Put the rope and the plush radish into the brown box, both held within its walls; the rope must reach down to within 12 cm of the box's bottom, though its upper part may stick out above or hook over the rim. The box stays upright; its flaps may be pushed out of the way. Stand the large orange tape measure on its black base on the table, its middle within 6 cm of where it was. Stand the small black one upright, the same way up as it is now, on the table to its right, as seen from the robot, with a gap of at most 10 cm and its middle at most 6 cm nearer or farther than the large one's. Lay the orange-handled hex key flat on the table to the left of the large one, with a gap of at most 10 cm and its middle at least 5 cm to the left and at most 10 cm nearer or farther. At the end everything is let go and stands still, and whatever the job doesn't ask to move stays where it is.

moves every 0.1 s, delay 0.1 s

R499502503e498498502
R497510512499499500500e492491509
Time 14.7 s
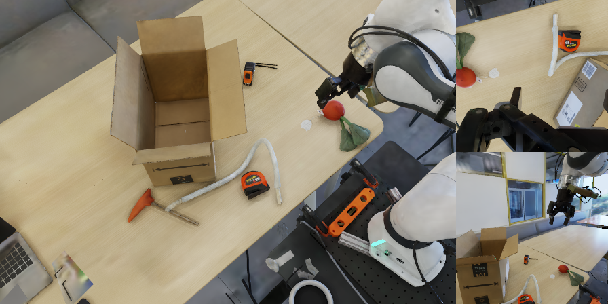C564 R561702382480598500412482457084e648642288

R494522526498497501500e483481520
R492538543497496501500e471470535
R493555559496495501500e458461550
R498572571496494500500e446457565
R507588578496494498500e437458577
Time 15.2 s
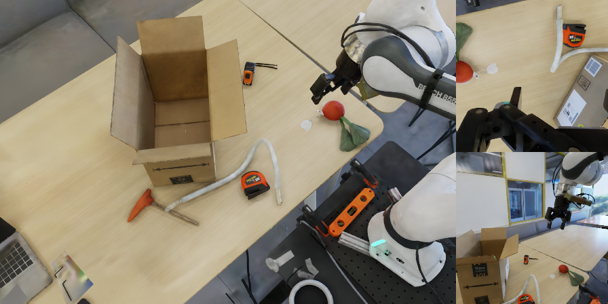C564 R560714395478598498414480454084e641636298

R519601579497495497500e432464588
R532611575497495495500e430473596
R525582553498497496500e447484573
R535584547499497494500e449493574
R544585543500496493500e452502575
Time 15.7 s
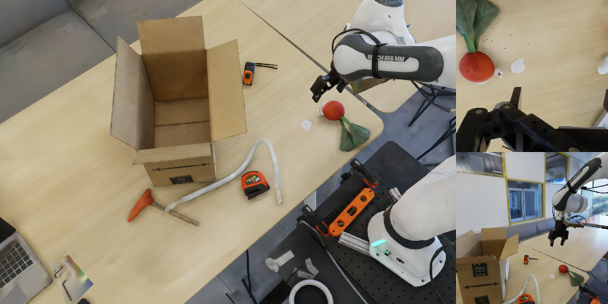C564 R571749417484599493415483450084e623626326

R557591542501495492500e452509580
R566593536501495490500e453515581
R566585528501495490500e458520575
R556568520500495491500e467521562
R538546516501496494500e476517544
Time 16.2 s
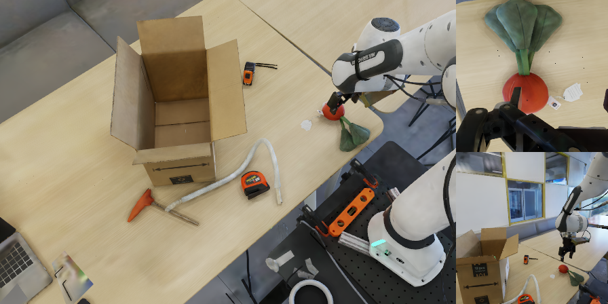C564 R594780425496600492416493446084e611629348

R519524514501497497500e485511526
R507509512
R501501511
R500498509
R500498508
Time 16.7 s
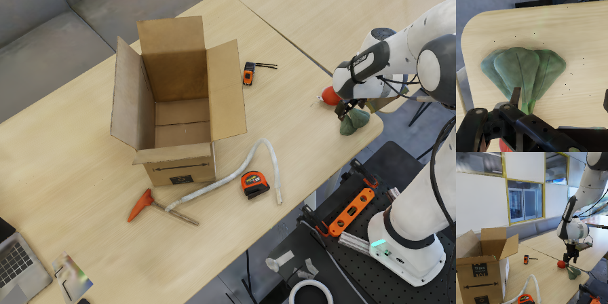C564 R599786426500600492417495444084e606632357

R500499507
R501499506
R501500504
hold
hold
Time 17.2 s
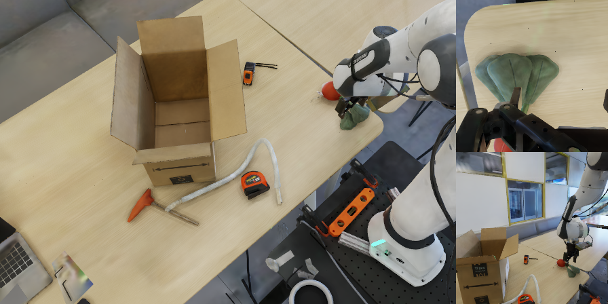C564 R599786428499600493418495444084e606632357

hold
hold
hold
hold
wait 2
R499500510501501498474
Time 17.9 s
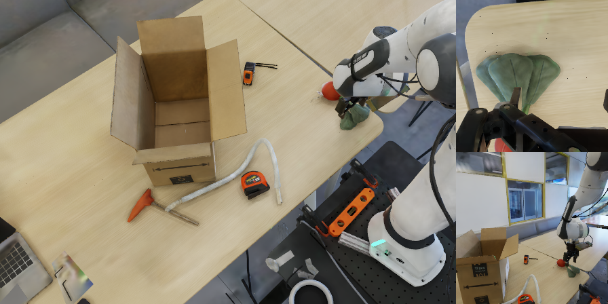C564 R599786428499600493418495443084e606633358

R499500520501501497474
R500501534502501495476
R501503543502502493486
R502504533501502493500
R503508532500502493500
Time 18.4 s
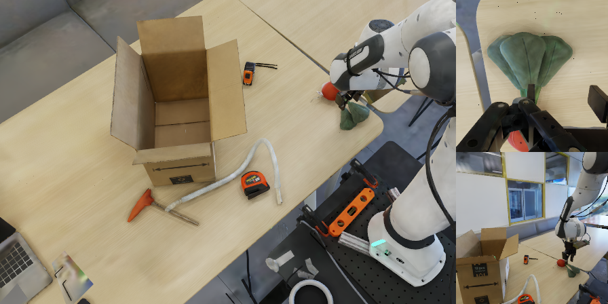C564 R598786439502600498417500444057e603635362

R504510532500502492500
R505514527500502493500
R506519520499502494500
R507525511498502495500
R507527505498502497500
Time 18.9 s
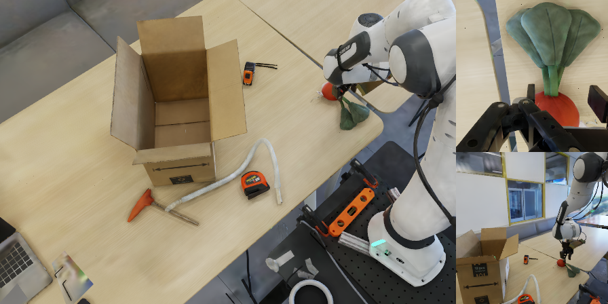C564 R599791448507600498417505444057e598640369

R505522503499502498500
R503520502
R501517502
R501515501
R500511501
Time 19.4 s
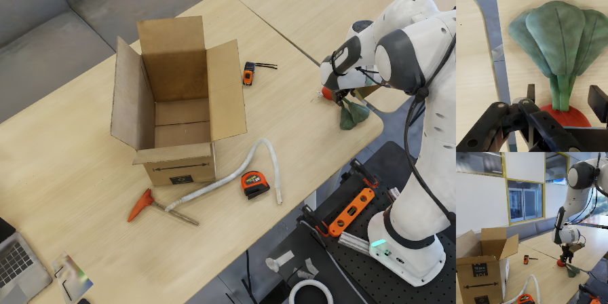C564 R601798448510599497417507444057e595645374

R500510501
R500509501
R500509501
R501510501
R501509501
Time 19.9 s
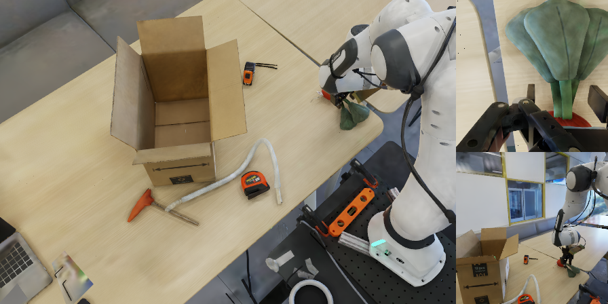C564 R601802448510599497417507445057e594647377

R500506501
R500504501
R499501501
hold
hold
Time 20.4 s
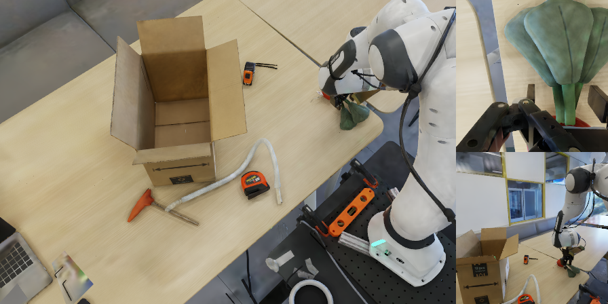C564 R601803448511599497417507445057e594648378

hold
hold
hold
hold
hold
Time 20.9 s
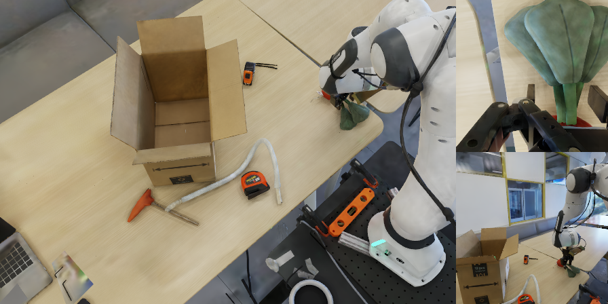C564 R601804448509600497417506445057e595648379

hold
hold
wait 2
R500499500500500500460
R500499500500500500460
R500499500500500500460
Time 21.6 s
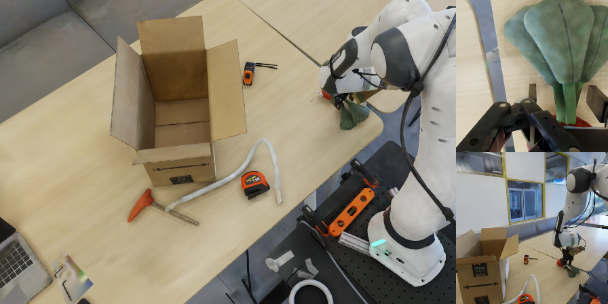C564 R601804448509600497417506445045e595648379

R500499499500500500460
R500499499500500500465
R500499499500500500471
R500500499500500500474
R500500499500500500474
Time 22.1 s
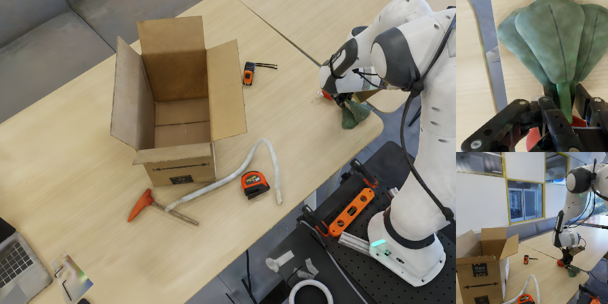C564 R601803448509600497417506445026e595647377

R500500499500500500474
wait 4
R500489499
R500479499500501500490
R496463497500504499490
R494450494499506499490
R485437490498508498490
R479429486498509498490
R474425484498509498490
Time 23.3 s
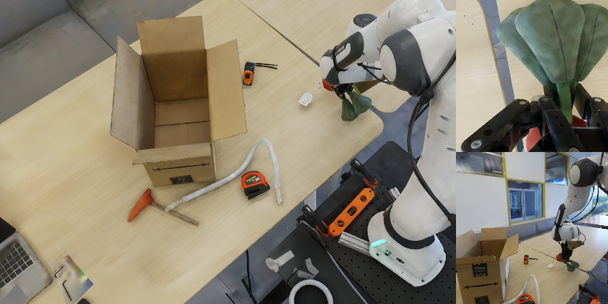C564 R597788450509600498414507450026e598640368

R471425482498510498490
R470427481498510498490
R469430481498510498490
R468432483498509497490
R467433485499509496490
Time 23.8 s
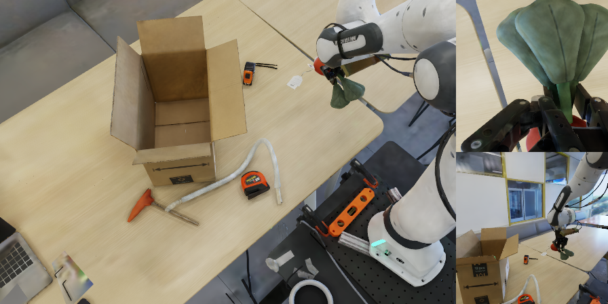C564 R582762445507600496409505458026e605631352

R464435486499509496490
R461437487500510495490
R458440486500510495490
R456442487500510495490
R453446486500510495490
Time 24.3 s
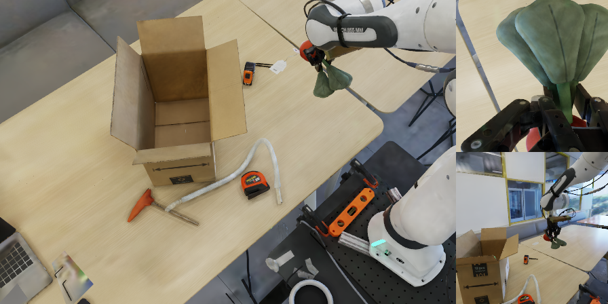C564 R565739439506600495406504466026e610627343

R452449486500510494490
R455458487501510494490
R459465488501510494490
R465473490500509495490
R466477491500509495490
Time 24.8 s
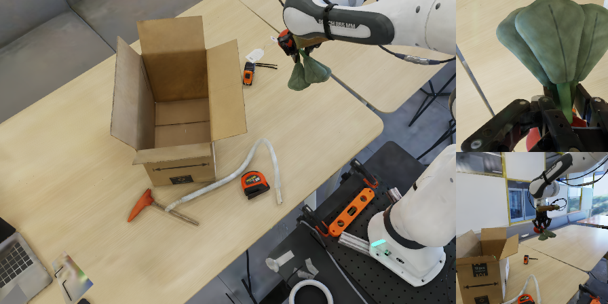C564 R548724434507600496404505473026e610627340

R464480491500509495490
R461482491500510495490
R457484490500510495490
R455486489500510496490
R453488489500510496490
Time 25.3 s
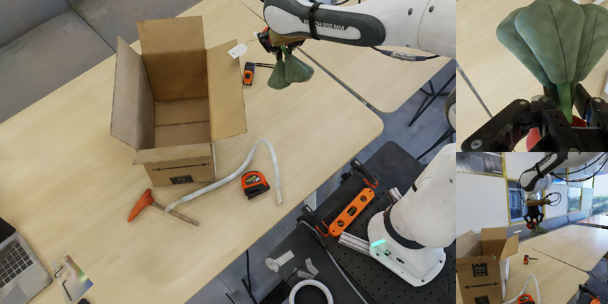C564 R533715428508600497402507481026e606627340

R465492493499508496490
R465494493499508496490
R463495493499509496490
R457494490500510496490
R465496493500509496490
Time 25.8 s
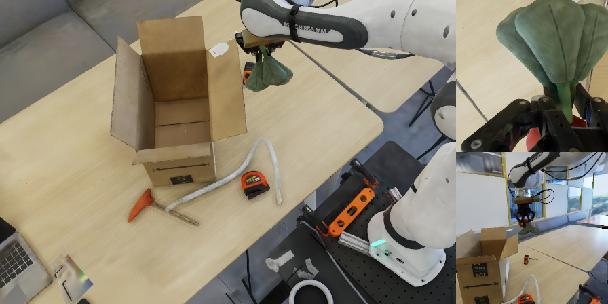C564 R519711424508600498401507487026e600629342

R462497492500509495490
R460498492499509496490
R455498490499510496490
R463500493499508496490
R462502493500509495490
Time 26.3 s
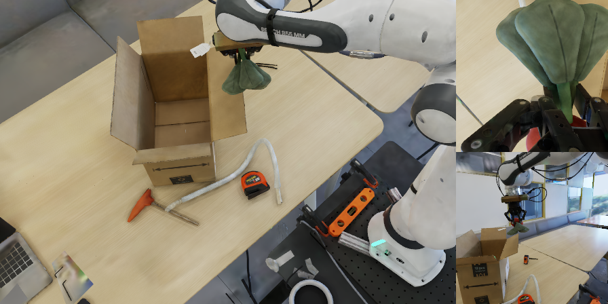C564 R505709420508600498401508494026e592631344

R459504493500510495490
R453504491500511496490
R462504493500509496490
R460507495500509496490
R459509496500510495490
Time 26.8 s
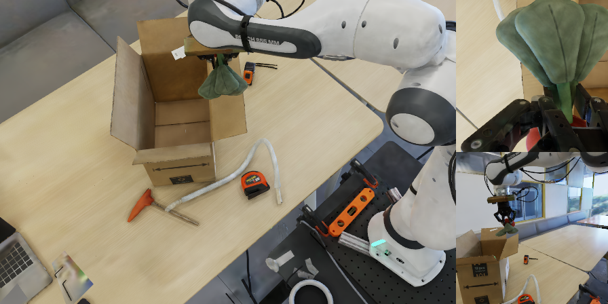C564 R493710416509600499400509500026e584635347

R453510495500511495490
R462510497499510496490
R461516499499510496490
R461521502499511495490
R465520503499510495490
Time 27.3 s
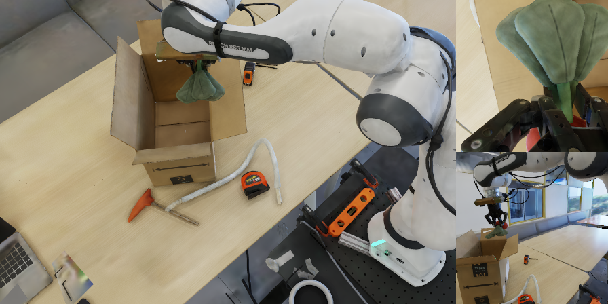C564 R479713415510599498401510509026e572643351

R467530505499510495490
R469538507499510495490
R474539507499509496490
R479544507499508496490
R484547508499507496490
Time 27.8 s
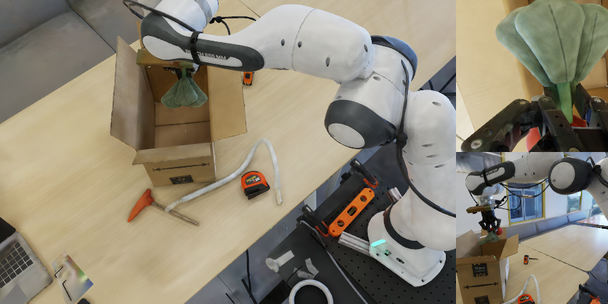C564 R469724416512599495402513516026e563653355

R486546508499507497490
R488549510499507498490
R488551510500506498490
R491540508500505499490
R492541507500505499490
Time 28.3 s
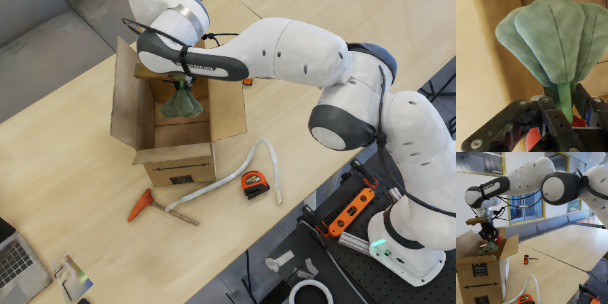C564 R467740418515599493403516519026e558661358

R492543506500505499490
R494549506500505499490
R495555505501505499490
R497544504501504499490
R499544503501504498490
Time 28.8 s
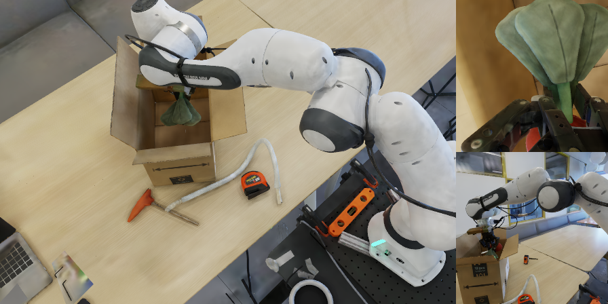C564 R465755420514599493403515521026e555666360

R499545502500504499490
R499535501500504499490
R500541501500504499490
R501546501500504499490
R501538501501504499490
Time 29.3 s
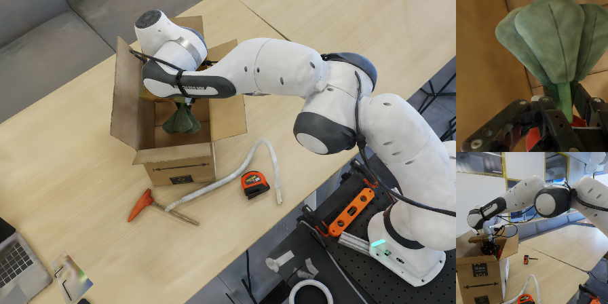C564 R464767420514599492404515521026e552671361

R501543501501503498490
R501546500501503498490
R501539500501503499490
R500542500500503499490
R501541499500503499490
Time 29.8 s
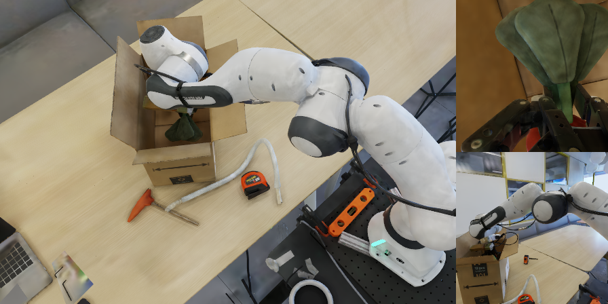C564 R465779421514599492404516522026e550676362

R500535499500503499490
R500533500501503499490
R500530500501503499490
R500528500501503499490
R500524500500503499490
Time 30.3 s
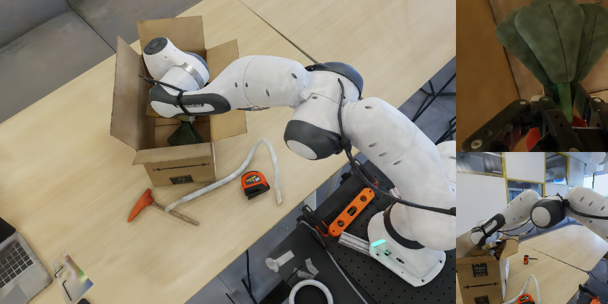C564 R465789421515599492404516522026e549680363

R499522500500503499490
R499520500500503499490
R498519501
R498519501
R497519501
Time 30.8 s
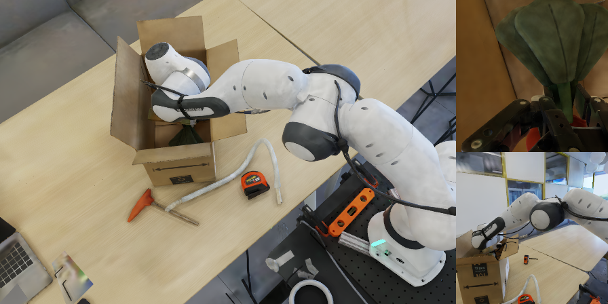C564 R465793420515599492404516522026e548682363

R497519501
R497516501
R497513501
R497511501
R497509501
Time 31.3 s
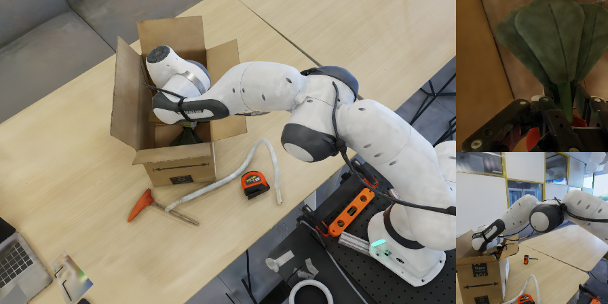C564 R466796420515599492404516522026e548684363

R497509501
R497509501
R498507501
R499504501
hold
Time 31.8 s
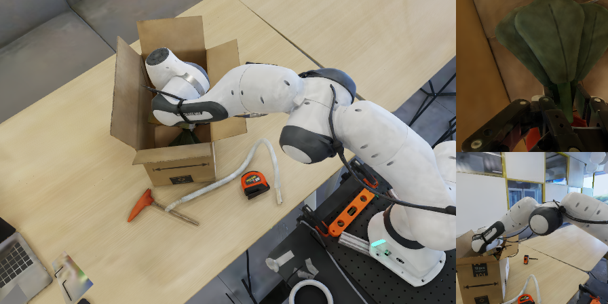C564 R464798420515599492404516524026e547686364

R501498501
R502497500
R503497499
R504498498
R504498498
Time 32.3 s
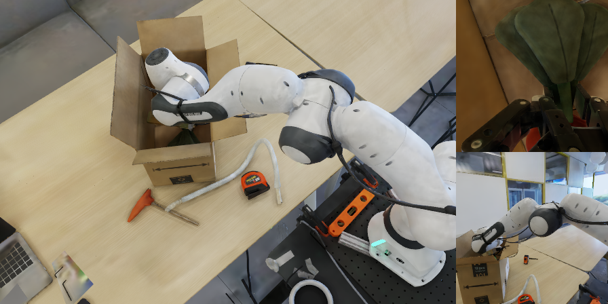C564 R464798421514599492404516525025e547687364

R503498498
R502498499
R502498499
R501498499
R501498499
R501498499
R501498499
R501498499
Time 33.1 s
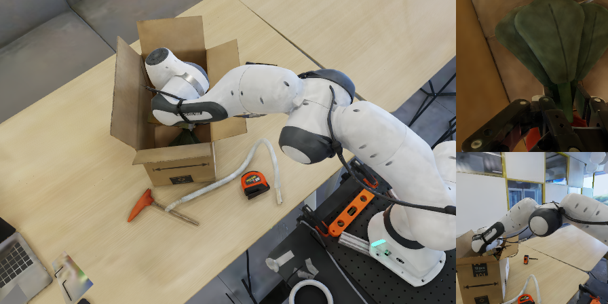C564 R464798421515598492405517525025e547687364

hold
hold
hold
hold
hold
R501500499500500500530
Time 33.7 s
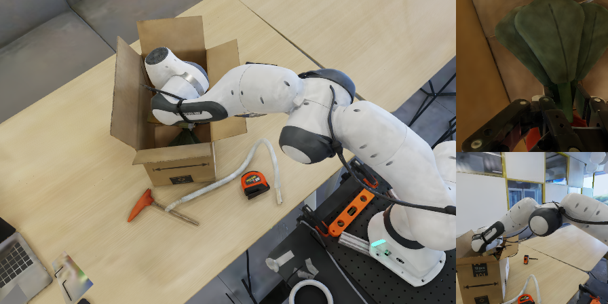C564 R464798421515598492405517525025e547687364

R501500500500500500530
R501499500500500500530
R500499500500500500523
R499492501500500500513
R497485501
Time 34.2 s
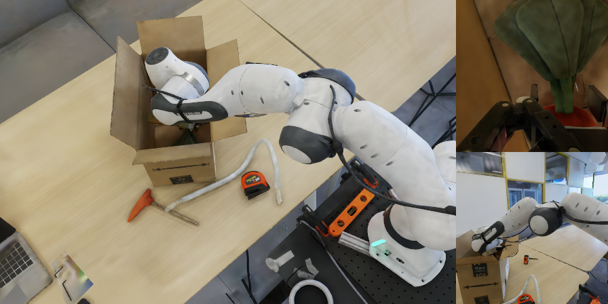C564 R465797420515598492405517525056e547686364

R496476502
R495469502
R493463503500498500500
R492459504
R491453504501493500500
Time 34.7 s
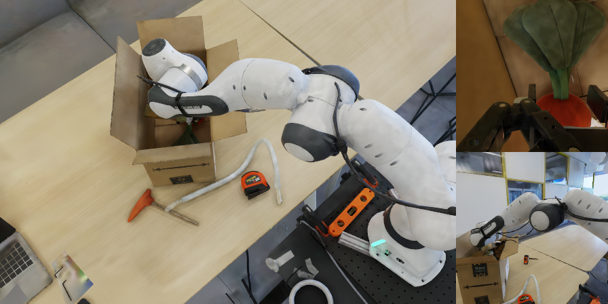C564 R464786421515598491405517524055e548681363

R491449503501490500500
R492444500502486500500
R494440499502484499500
R497437495503483499500
R500435491503482499500
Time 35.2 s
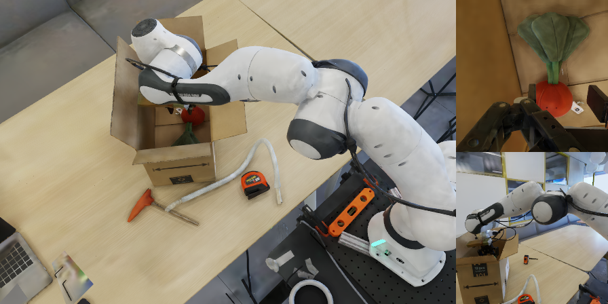C564 R461765418515599493402516510055e551673360

R503434485503481499500
R506434478502480499500
R510437470502480498500
R513439465502479498500
R515444458502479498500
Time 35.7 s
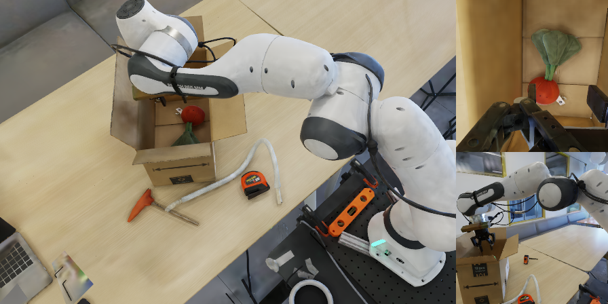C564 R461739408516599496402515488055e556660353

R516448453502479499500
R517454448503478499500
R518459444504478499500
R516470447505480498500
R514479452506482498500
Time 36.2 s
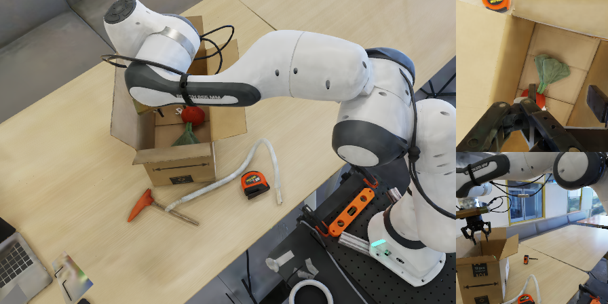C564 R463721387516599501408515464055e564647343

R511486458507483498500
R507493475506487499500
R503497476506488499500
R499499474507487499500
R496500468508485500500
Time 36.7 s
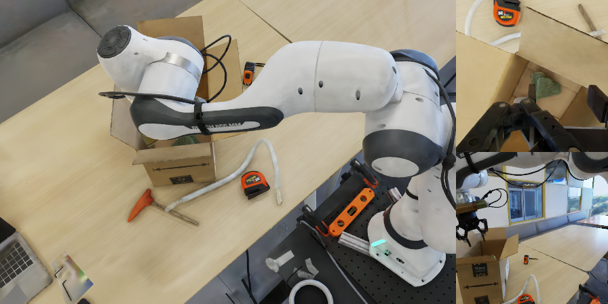C564 R467717370519598506416519450055e570640336

R494500476508488500500
R492502474508488501500
R491505473508487501500
R490506475508488501500
R488511471509487500500
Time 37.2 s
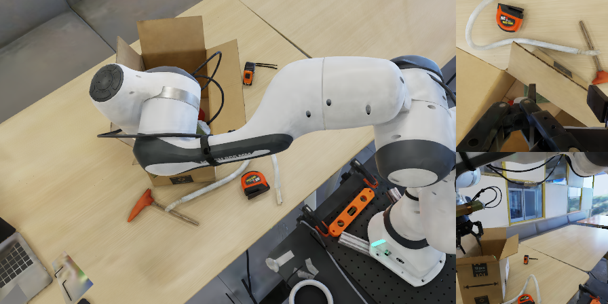C564 R467719356521597514425525439055e572639331

R485514469510486500500
R484516470510486500500
R481522470509486500500
R478528471509486499500
R476531474509487499500
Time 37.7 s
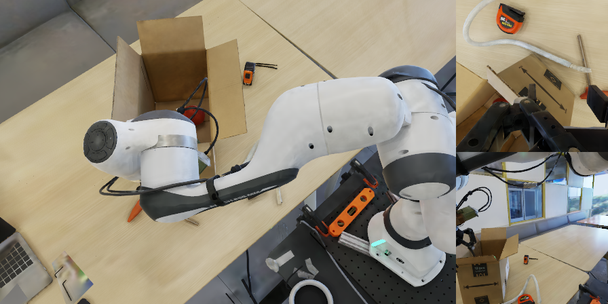C564 R467724342523594525437534430055e570640326

R474536477508486498500
R472540479508486497500
R471542481507485497500
R471531489506488499500
R469533495504488498500
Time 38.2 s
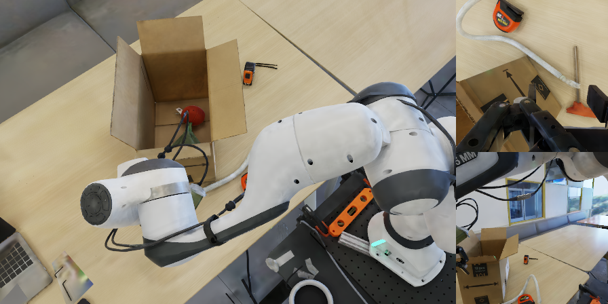C564 R466738332526590535451543424055e564645322

R468536499503487497500
R468539501502487497500
R467544506501487496500
R468547510500486496500
R468549514499486495500
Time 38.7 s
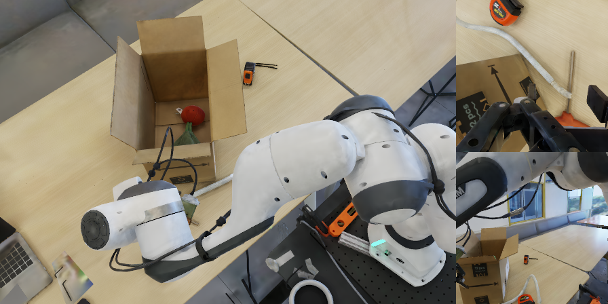C564 R464751332528588539466547419055e558651321

R469537514500489497500
R470536519499489497500
R469537522497488497500
R470541526496487496500
R471534522497490497500
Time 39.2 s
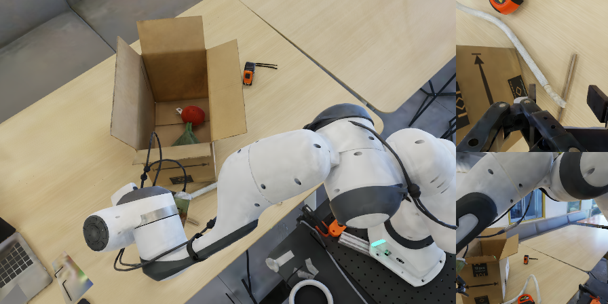C564 R462764337532586539481546414055e551659322

R472536524497488496500
R471536524496486495500
R472537524496485495500
R473529519497489498500
R474527517497489497500
